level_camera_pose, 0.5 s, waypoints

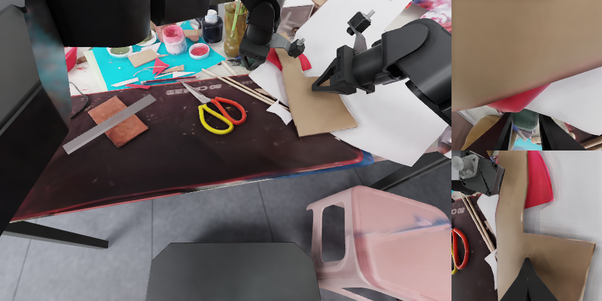R 203 309 348, -49 78 40, 87 45 19, 0. L 71 347 481, -7 96 26, -34 22 -92, 29. Base. Camera 364, 0 86 51, 100 0 0
R551577337451578540587545519000 L518587370493596526466522408029 B500500500

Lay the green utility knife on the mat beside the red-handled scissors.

R551579337452579538588545517000 L514586368481593531477527407014
